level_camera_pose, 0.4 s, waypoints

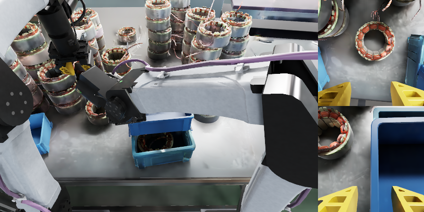R -97 411 353, -9 77 63, 99 0 15, 32. L -242 320 443, -1 99 17, 99 -1 14, 39. Camera 556, 0 74 68, 100 1 0
R476603338491577563599500515032 L440580361499599517599499514039

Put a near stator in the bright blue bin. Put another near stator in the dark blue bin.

R477590337491577563599500514032 L440580355495598517592499538049
